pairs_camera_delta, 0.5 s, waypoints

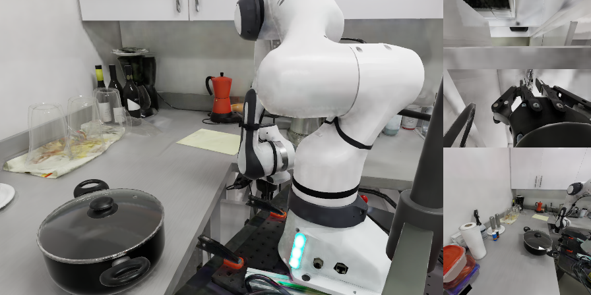R 167 244 1099, 8 93 37, 25 -38 89, 32. Camera 491, 0 -92 -38

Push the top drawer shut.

position x=-11 y=-130 z=-60 rotation rx=-0.6 ry=-0.1 rz=+0.1 grip=-1
